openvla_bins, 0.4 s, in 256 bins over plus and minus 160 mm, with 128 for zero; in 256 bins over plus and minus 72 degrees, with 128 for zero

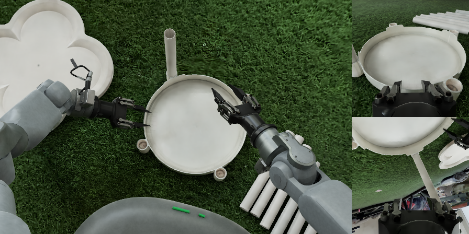R 124 -74 1081, -46 -65 60, -88 23 -42, 55. L -88 5 1260, 83 19 53, -3 96 -29, 41. Camera 1244, 0 -29 -96

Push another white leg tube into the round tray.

199 176 108 112 112 147 145 128 128 128 128 128 128 111
